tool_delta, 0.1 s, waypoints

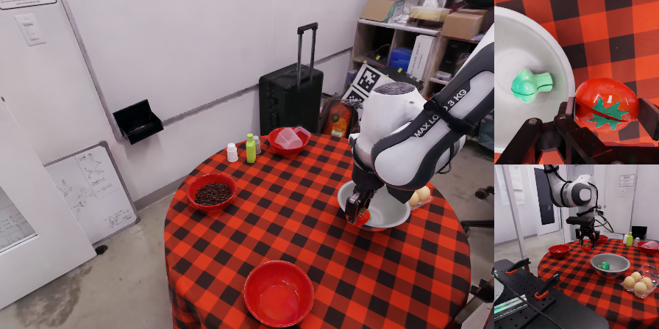R 251 576 513, -1 100 0, -70 -1 -72, 59. Camera 709, -3 62 79, 100 5 0

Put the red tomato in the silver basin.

R513461492501501490461
